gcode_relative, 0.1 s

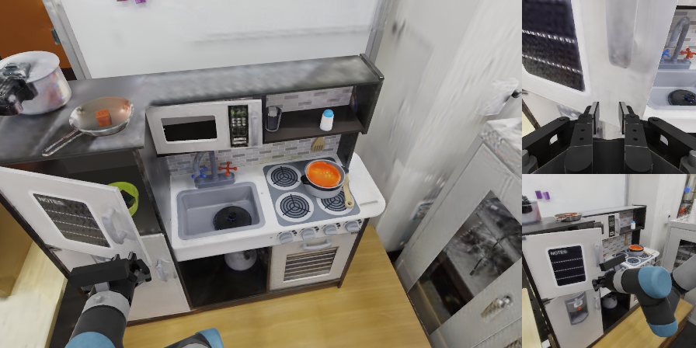R 592 196 148, 88 -2 -47, -2 -100 0, 24. Camera 160 -1 815, 67 -17 -72, -24 -97 1

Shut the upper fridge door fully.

G91 G1 X15.1 Y-4.9 Z0.4 A0.0 B0.0 C-0.7 S24.2
